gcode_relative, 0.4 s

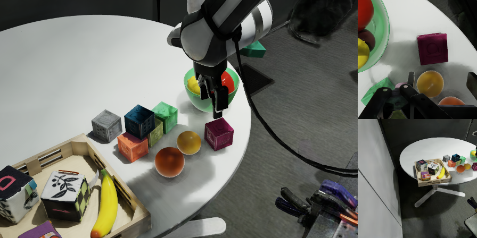R 517 -174 130, -6 -4 -100, -82 58 3, 73. Camera 121 525 824, 42 -60 -68, -82 -57 0

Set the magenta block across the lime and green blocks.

G91 G1 X-5.9 Y-4.8 Z-15.5 A-0.1 B-0.4 C2.2 S73.3
